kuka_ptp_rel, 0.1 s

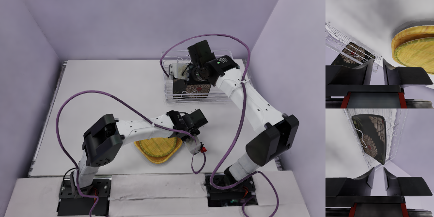R joints 26 94 95 -55 14 -68, 398 -192 262, 62 3 -78, 78 -1 62, 30. L joints -68 120 94 -39 -16 85, 262 -117 91, 41 -27 -87, -41 80 -43, 30. Camera -123 2 852, 52 -3 -85, -3 -100 2

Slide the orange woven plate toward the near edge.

R: PTP_REL {A1 0.02, A2 0.07, A3 0.09, A4 0.04, A5 0.01, A6 0.02}
R: GRIP(30.3)
L: GRIP(31.0)
